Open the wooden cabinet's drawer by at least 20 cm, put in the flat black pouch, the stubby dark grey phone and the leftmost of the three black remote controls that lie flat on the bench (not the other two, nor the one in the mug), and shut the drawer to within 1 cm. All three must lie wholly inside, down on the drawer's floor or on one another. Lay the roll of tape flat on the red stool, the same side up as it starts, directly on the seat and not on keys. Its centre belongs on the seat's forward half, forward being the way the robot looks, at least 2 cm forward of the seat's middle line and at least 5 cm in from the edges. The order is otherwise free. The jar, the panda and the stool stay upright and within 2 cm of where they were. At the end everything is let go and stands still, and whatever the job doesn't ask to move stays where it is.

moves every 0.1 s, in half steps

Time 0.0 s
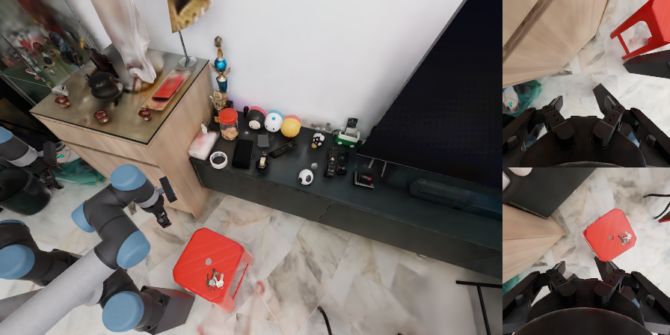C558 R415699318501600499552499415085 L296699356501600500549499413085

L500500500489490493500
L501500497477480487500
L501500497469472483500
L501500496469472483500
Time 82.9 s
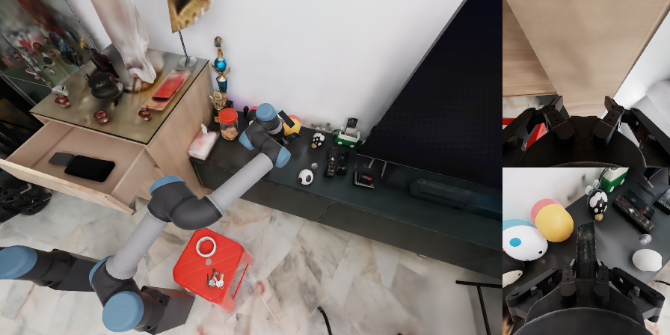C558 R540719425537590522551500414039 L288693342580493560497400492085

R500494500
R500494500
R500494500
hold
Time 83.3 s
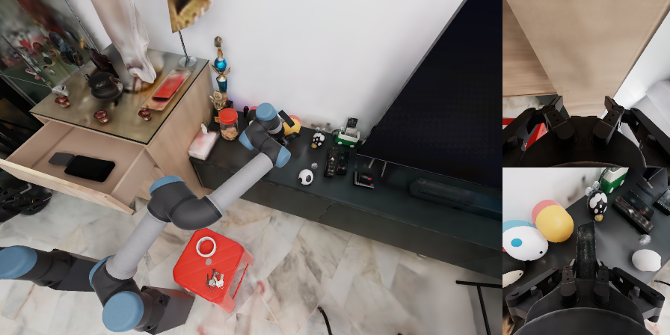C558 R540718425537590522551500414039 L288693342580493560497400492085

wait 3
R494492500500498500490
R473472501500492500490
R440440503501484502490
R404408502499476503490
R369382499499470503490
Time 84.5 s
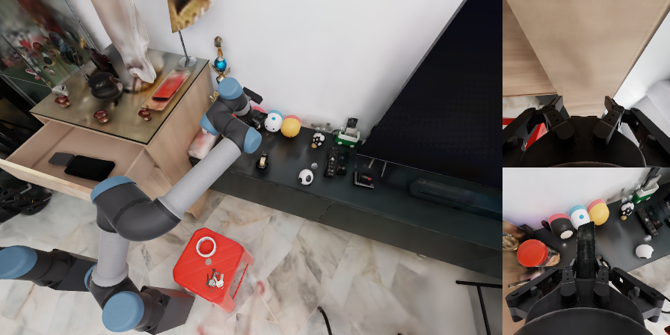C558 R493679419523592533579502439039 L288693342580493560497400492085

R249354414501446504490
R240368394503446503490
R238386375503444503490
R243410359505444503490
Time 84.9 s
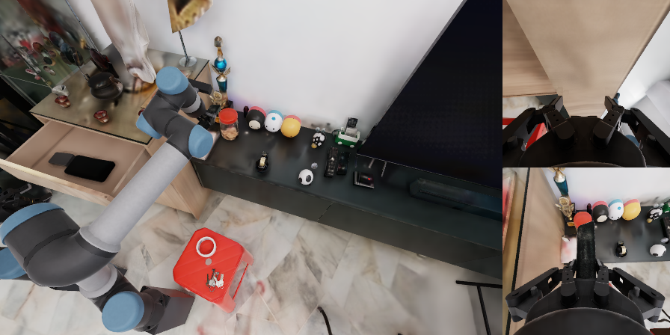C558 R446655399508591540595504470039 L288693342580493560497400492085

R252430348505446503490
R267452341507450502490
R286472343504452501490
R309490348506454500490
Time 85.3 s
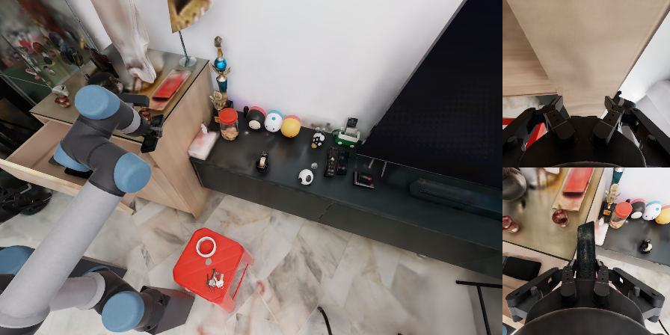C558 R404647370494590544600506502039 L288693342580493560497400492085

R336502360507458502490
R363512377505466503490
R394516400504472501490
R421516427503480501490
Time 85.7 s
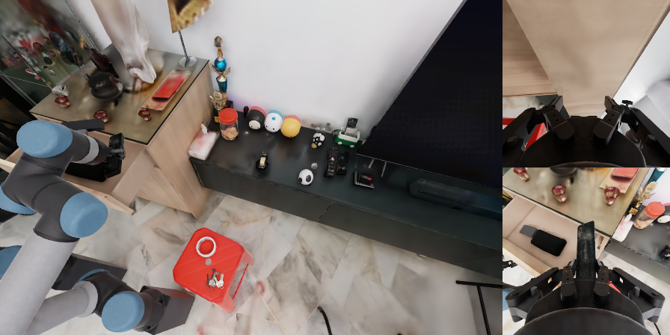C558 R380648349484588545597506523039 L288693342580493560497400492085

R453512454503486501490
R479508482
R494504496
R499504503
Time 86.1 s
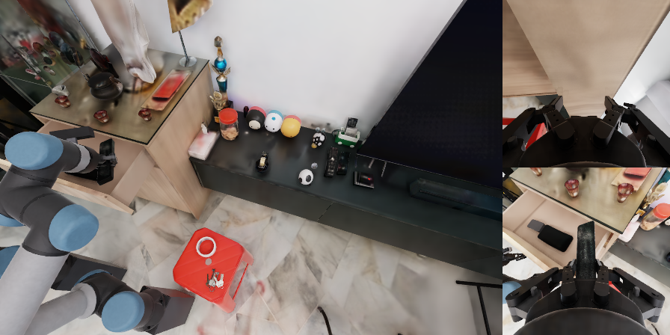C558 R376649344482587545596506527039 L288693342580493560497400492085

R499504503
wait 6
R487512517499490498490
R445544562498460494490
R381590611498422492490
R313638635499394490490
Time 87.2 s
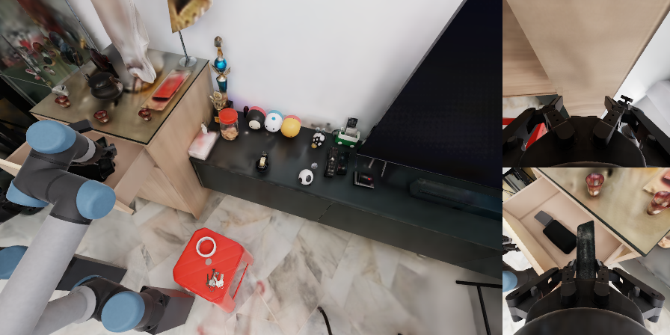C558 R362660358472589536583504556039 L288693342580493560497400492085

R269664618501388491490
R342608564503430495490
R359596533501442497490
R400568516501460497490
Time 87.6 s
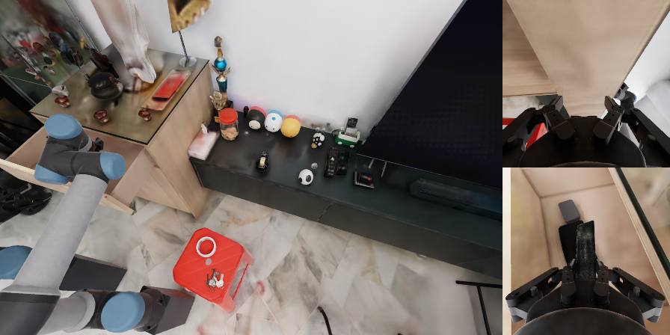C558 R332682370461590521548501588039 L288693342580493560497400492085

R416558513501466497490
R480510502500492500490
hold
hold
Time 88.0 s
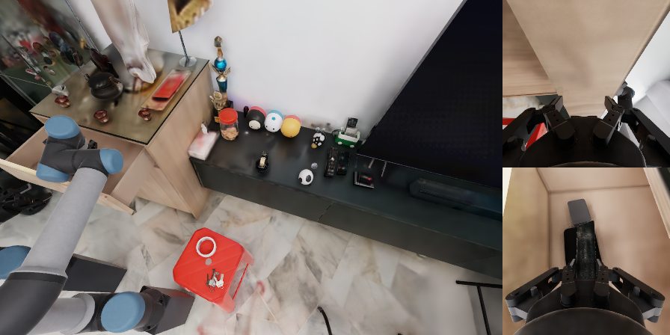C558 R325686371460590517539501592039 L288693342580493560497400492085

hold
hold
R501512502
R501524502
R501530502
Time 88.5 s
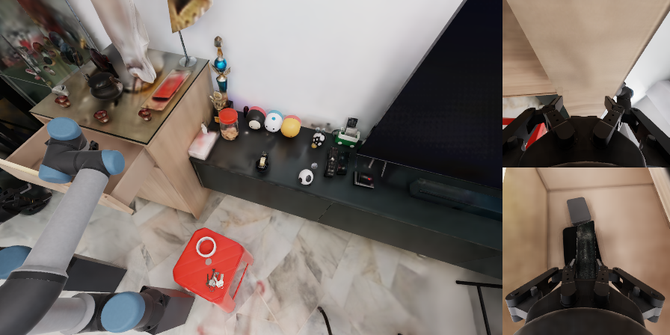C558 R325689371460590517539500592039 L288693342580493560497400492085

R500524500
R500520500
R500516500
R500512500
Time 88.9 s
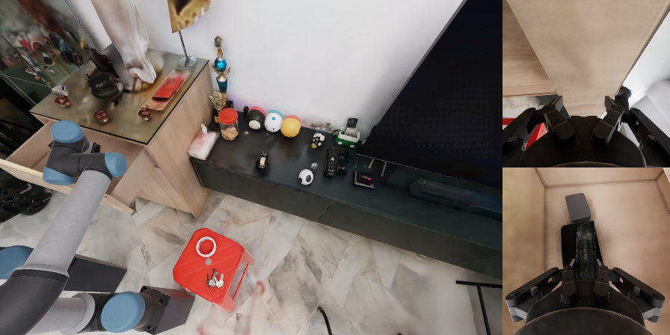C558 R325692371460590517539500592039 L288693342580493560497400492085

R500508500500500500520
R501506497500500500520
R501504497500500500520
R499502498500500500514
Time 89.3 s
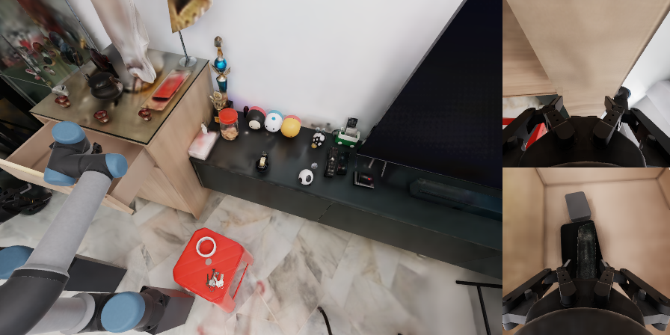C558 R325692371460590517539500592059 L288693342580493560497400492085

hold
hold
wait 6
R500484500
R500470500
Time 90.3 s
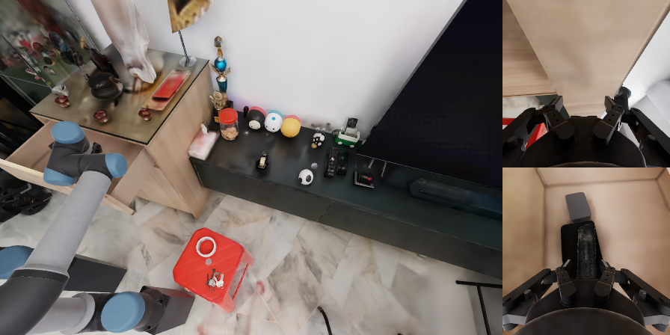C558 R325691371460590517539500592060 L288693342580493560497400492085

R500434500
R500408500
R500382500
R500378500
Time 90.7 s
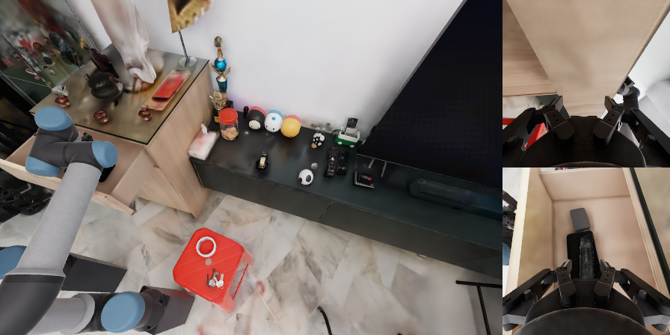C558 R325675371460590517539500592060 L288693342580493560497400492085

R521390487
R542406476
R557418469
R557416469
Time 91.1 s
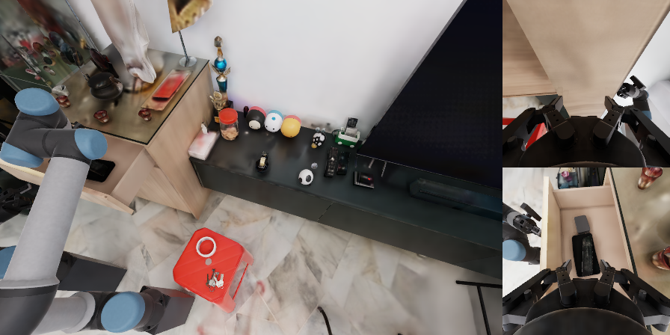C558 R332657367460590517539500592060 L288693342580493560497400492085

R557416469
R556416467
R536446480
R516476491
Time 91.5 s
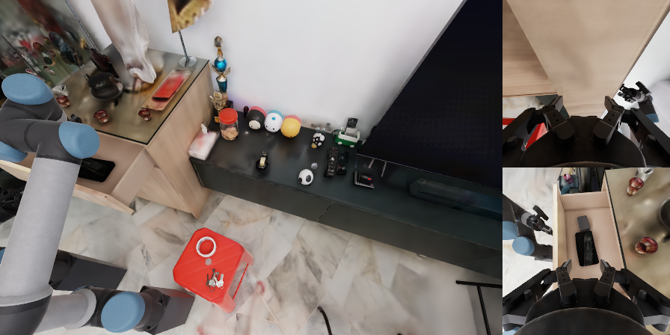C558 R341645362460590517539500592060 L288693342580493560497400492085

hold
hold
L504500511
L507500523
L507500521
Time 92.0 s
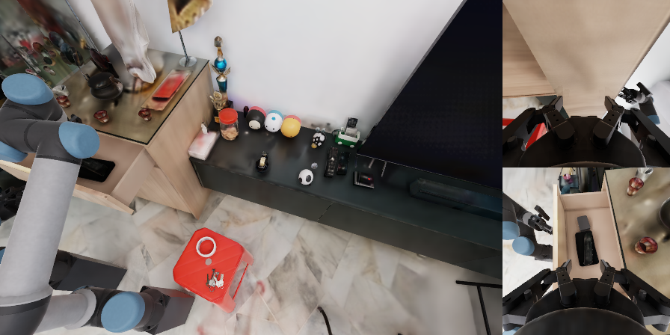C558 R341645362460590517539500592060 L288693344580493560497400492085

L507498523
L508498525
L511498532
L509498533
